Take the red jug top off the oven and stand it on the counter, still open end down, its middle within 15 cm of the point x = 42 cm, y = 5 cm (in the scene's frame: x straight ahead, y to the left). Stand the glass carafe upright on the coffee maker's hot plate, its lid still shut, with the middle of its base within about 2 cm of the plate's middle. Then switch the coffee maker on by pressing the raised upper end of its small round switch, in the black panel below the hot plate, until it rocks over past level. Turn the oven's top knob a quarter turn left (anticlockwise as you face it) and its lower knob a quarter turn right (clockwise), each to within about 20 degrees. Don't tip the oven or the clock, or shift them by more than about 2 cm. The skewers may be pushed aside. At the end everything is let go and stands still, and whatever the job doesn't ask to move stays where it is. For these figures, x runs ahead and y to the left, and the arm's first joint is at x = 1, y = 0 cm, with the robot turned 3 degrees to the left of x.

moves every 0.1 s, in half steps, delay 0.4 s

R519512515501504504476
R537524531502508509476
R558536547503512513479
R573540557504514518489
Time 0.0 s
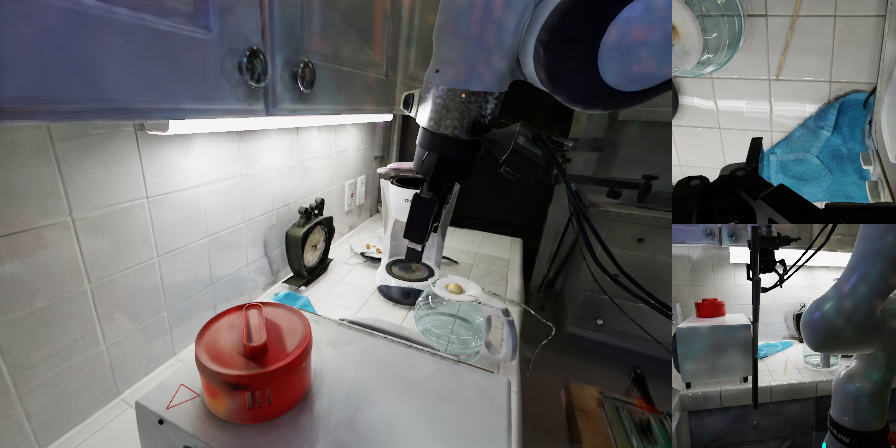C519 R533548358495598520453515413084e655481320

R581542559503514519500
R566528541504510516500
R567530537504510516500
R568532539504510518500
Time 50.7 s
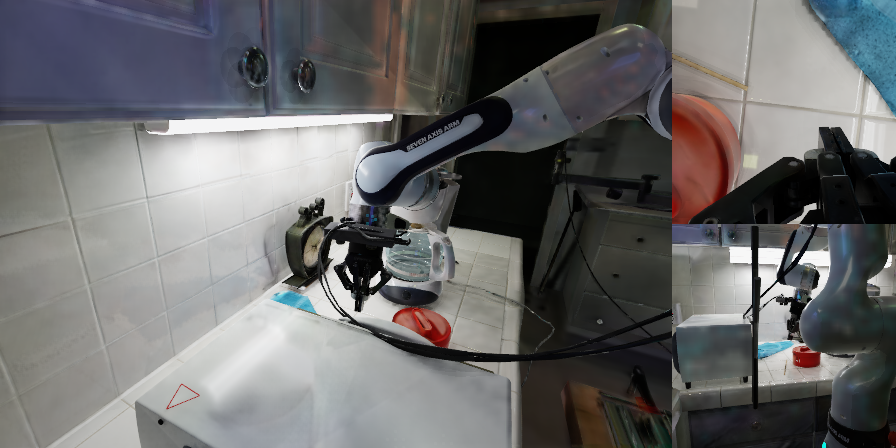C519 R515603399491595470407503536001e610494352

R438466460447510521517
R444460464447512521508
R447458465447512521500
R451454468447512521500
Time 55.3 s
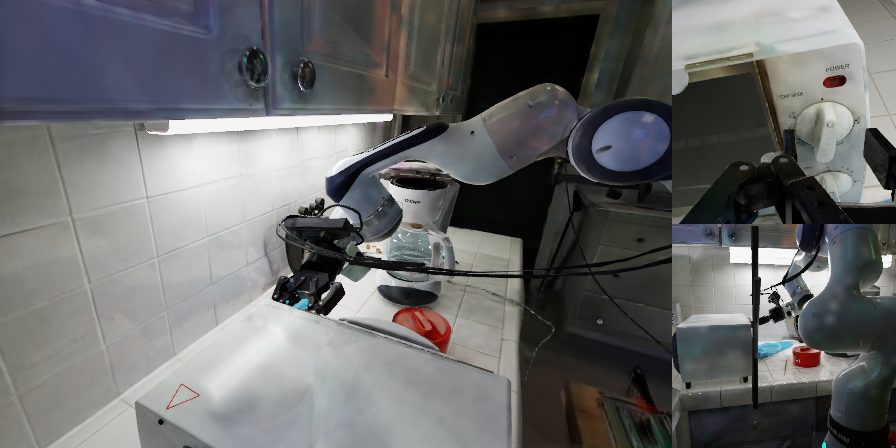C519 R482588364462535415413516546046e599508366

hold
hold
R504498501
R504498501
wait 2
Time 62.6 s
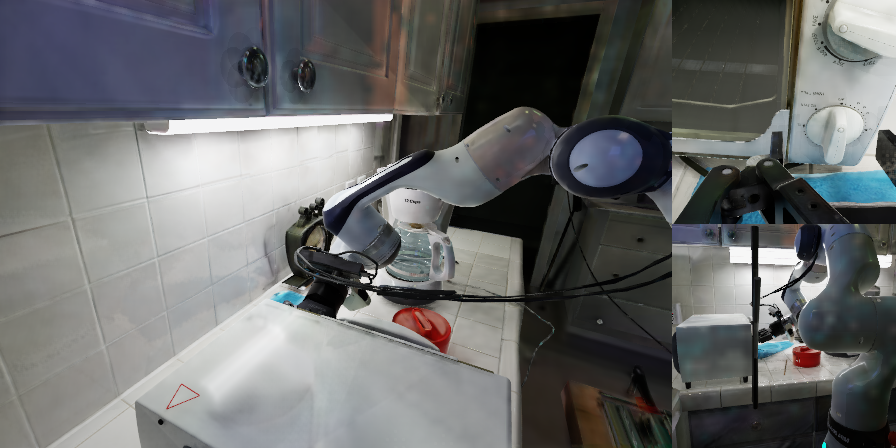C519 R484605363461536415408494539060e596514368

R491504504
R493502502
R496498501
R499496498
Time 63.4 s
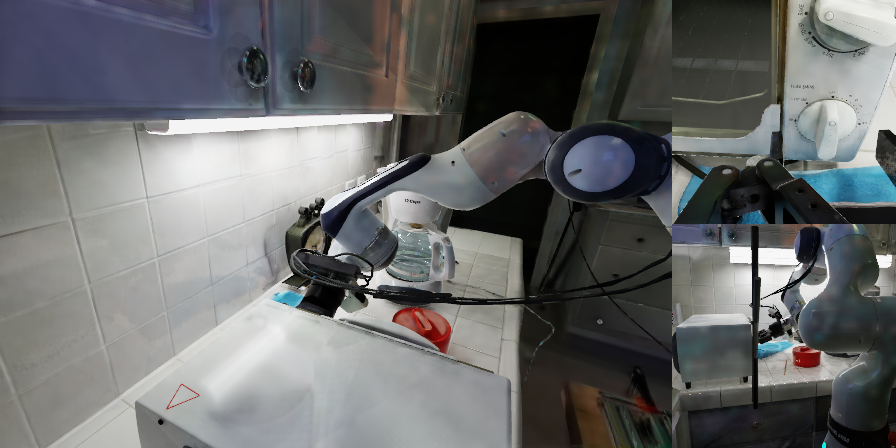C519 R482607364461536415409495540060e595516369

R504498499
R504498499
R504498499
R504498499
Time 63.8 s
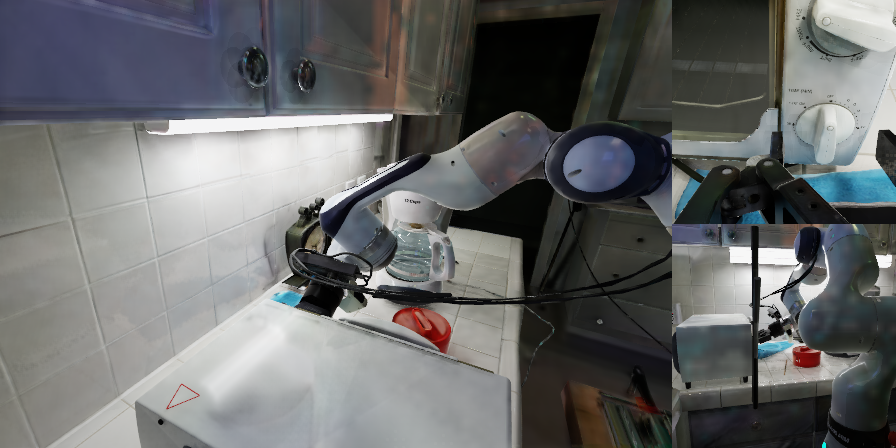C519 R482606363461536415409495540060e594516369

R504498499500498500460
R504498499500498500460
R504498501500498500460
R504500501500498500464
R503500503500500500473
R503500503502500501482
R503500503502500501491
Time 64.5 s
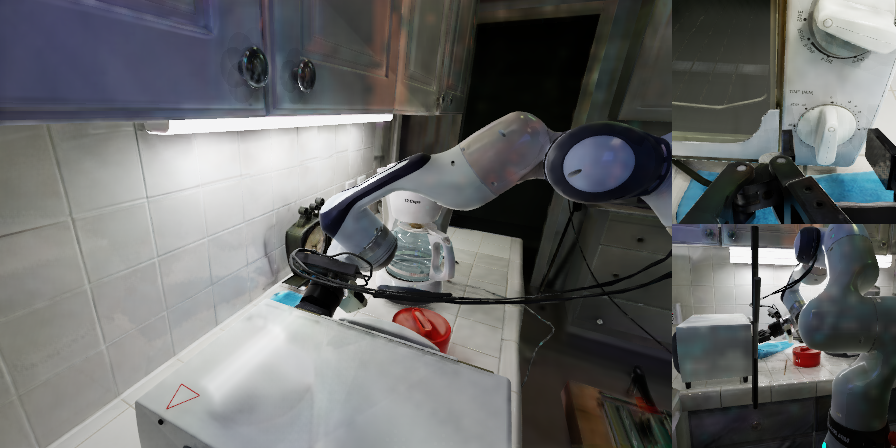C519 R482606363461536415408495540043e594516369

hold
hold
hold
hold
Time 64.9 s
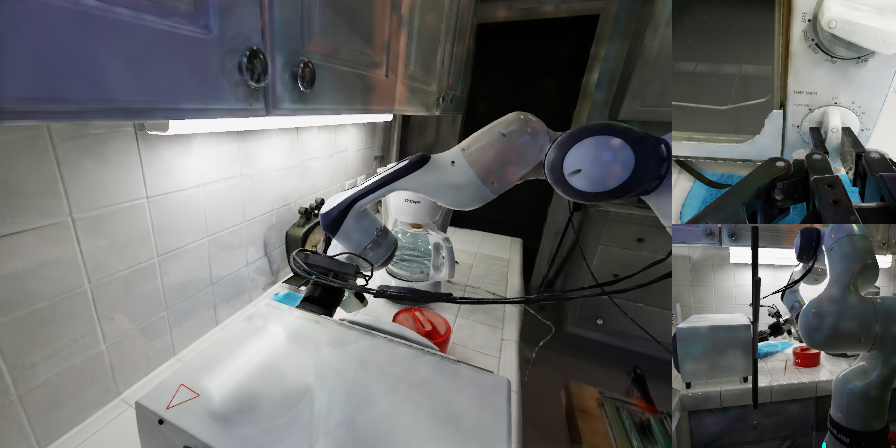C519 R482606363462535415408496539013e595516369

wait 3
R499500504495506486500
R499500504490512475500
R499500504478522451500
R499500504469530431500
R499500504464534418500
R499500504462538413500
R497500503460538410500
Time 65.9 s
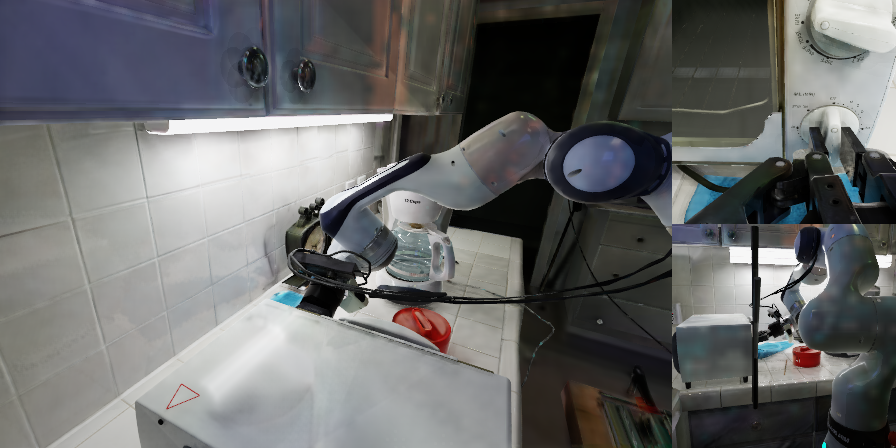C519 R482606363462535415409503542013e595516369

R497502503461540408500
R495502503459540408500
R495504503458540410500
R493504502458540410500
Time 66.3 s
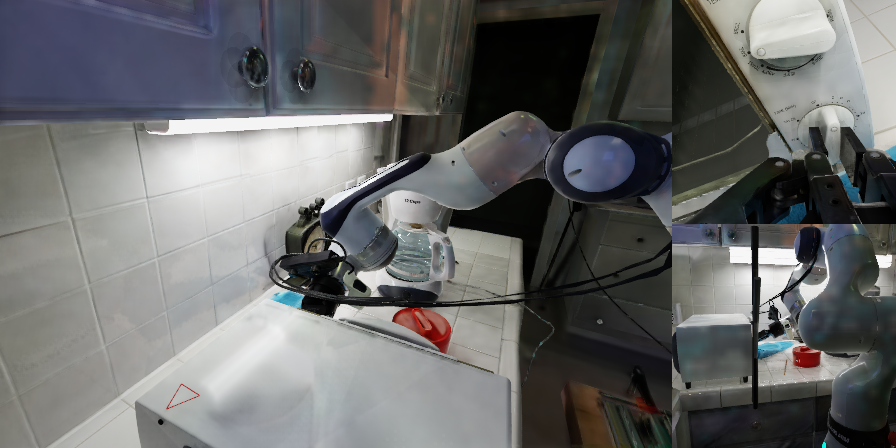C519 R483606363462536415426544551013e595516369

R493506502458540410500
R492506500465536422500
R492508500470530434500
R490508499480522453500
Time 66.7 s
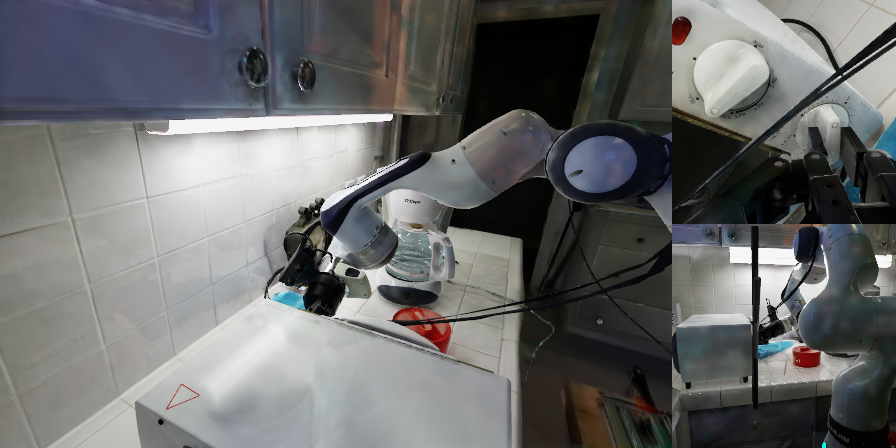C519 R483605363462536415459576550014e594515368

R490510497486516467500
R492510500491510481524
R493510504495508488524
R499506512496506493522
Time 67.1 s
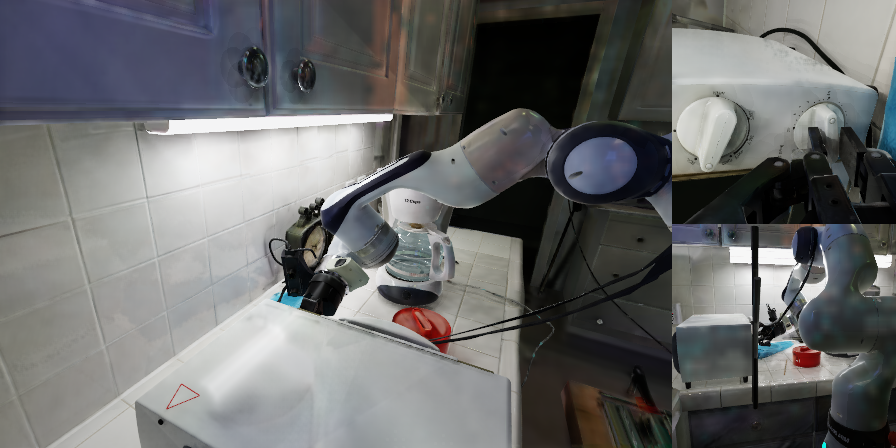C519 R484605363462536415501592538014e594515367

R502502517495504496514
R509482521498498506540
R515464523502494515540
R523444523507488527540
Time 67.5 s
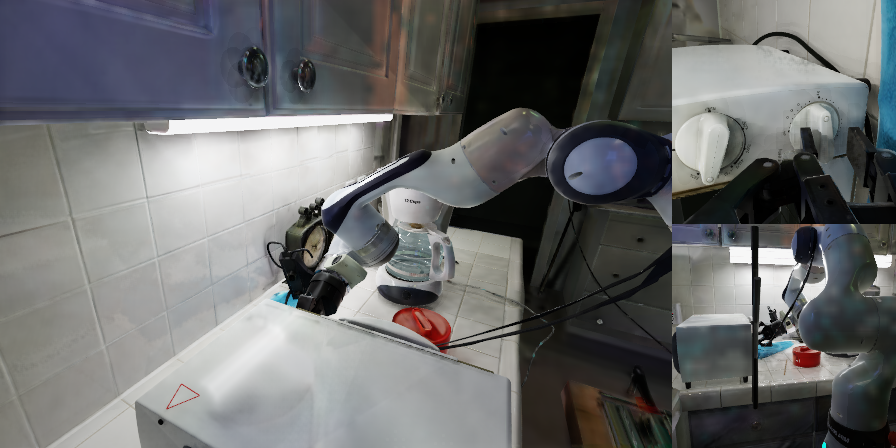C519 R484605365462537415515593534028e594515367

R531432523511482534534
R538428521513480537525
R543430518515478537517
R533454507511484528508
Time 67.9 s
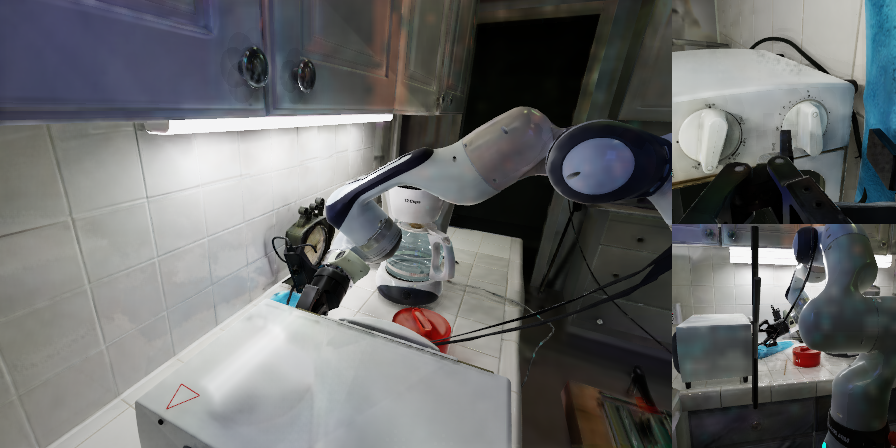C519 R485604370460537416513593535054e595514368

R524476494506488516500
R517496484500490506500
R514506479499492504500
R514508479498492501500
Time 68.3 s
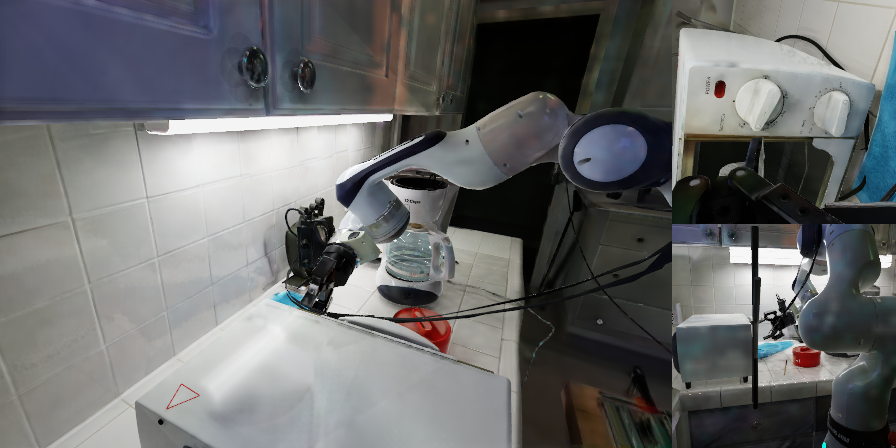C519 R489593376459537416494590542084e599510368

R512508480498494501500
R509506484
R503504488
R502500494
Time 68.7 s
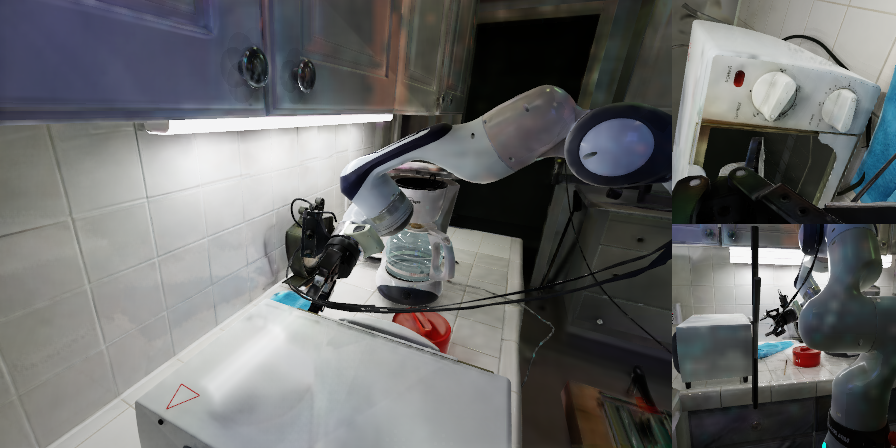C519 R490590377459537416489589544084e601509368

hold
hold
hold
hold
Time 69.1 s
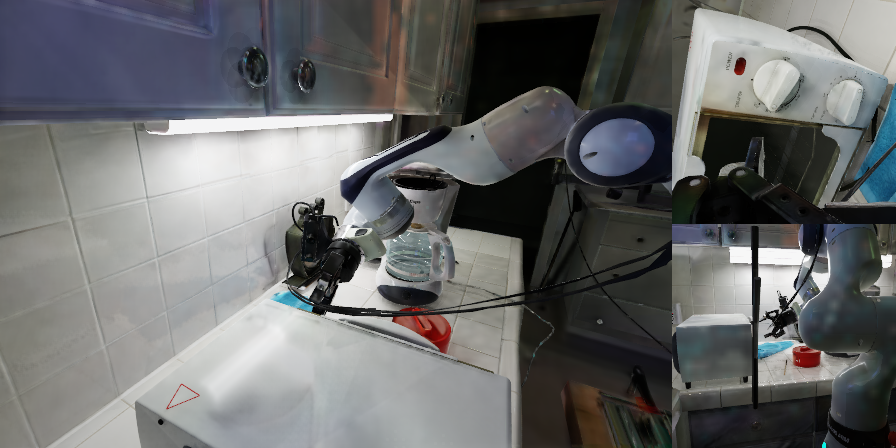C519 R491591374461535415488589543084e600509368

hold
hold
hold
hold
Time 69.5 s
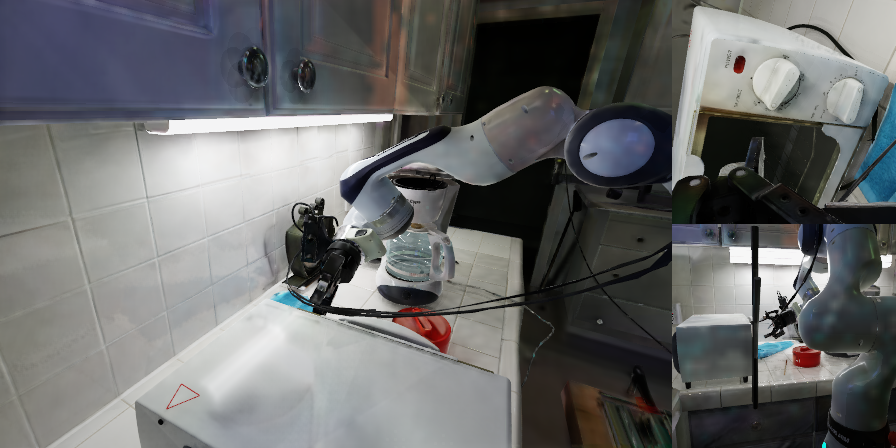C519 R491591374461536415488589543084e600509368

hold
hold
hold
hold
hold
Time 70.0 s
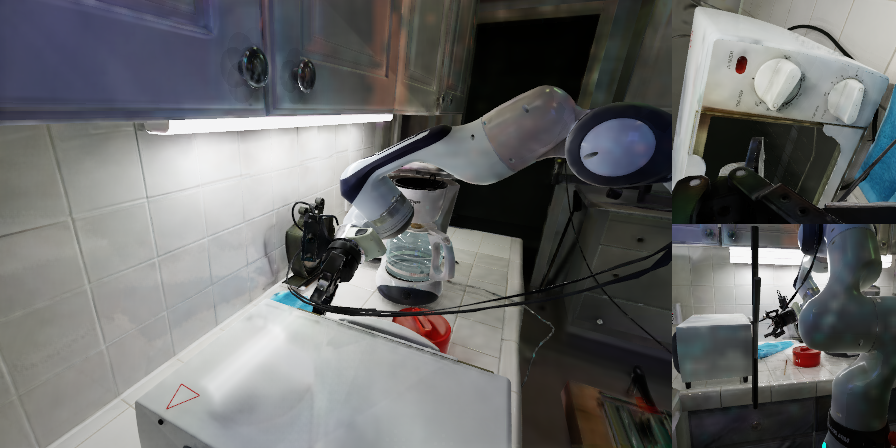C519 R491591374461536415488589543084e600509368

hold
hold
hold
hold
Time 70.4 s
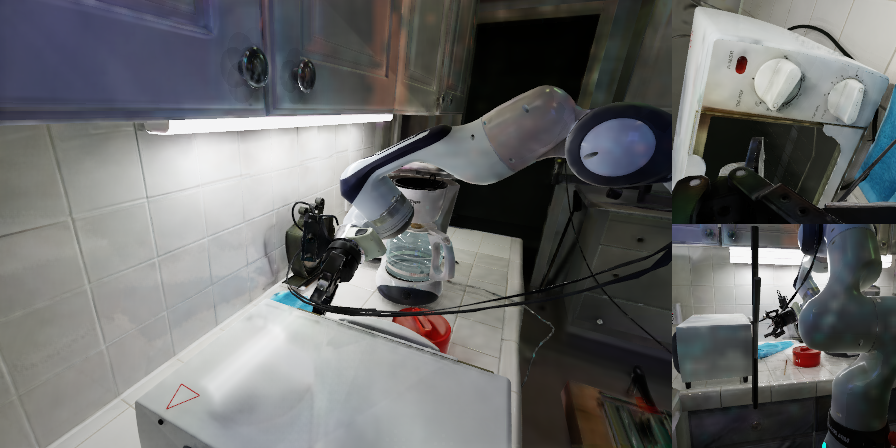C519 R491591374461536415488589543084e600509368

hold
hold
hold
hold
